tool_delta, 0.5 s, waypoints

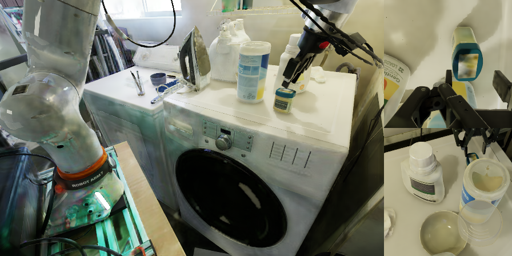R 307 252 598, -20 96 20, -76 -2 -65, 56. Camera 361, -4 56 82, 100 8 0

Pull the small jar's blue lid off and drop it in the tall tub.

R506498512502493499499
